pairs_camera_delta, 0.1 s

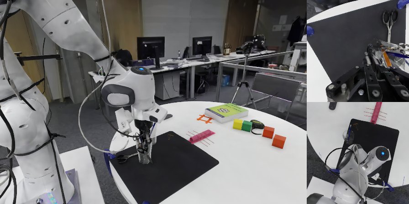R -36 185 729, 1 85 53, -30 -51 81, 8. Camera 579, -3 -93 -37

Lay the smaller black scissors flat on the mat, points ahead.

position x=-25 y=+28 z=+0 rotation rx=-0.3 ry=-1.5 rz=+0.1 grip=-8
